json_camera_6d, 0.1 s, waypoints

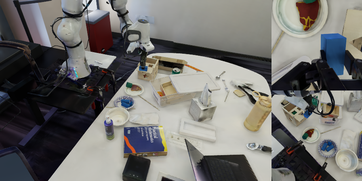R 57 -176 1411, 2 74 67, 23 -65 72, 31. Camera 984, 0 -76 -65
{"arm": {"position": [0.057, -0.176, 1.411], "rotation": [-0.973, -0.138, 0.187, 0.231, -0.654, 0.720], "gripper": 0.031}}

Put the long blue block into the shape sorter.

{"arm": {"position": [0.077, -0.206, 1.439], "rotation": [-0.978, -0.137, 0.155, 0.207, -0.645, 0.736], "gripper": 0.001}}
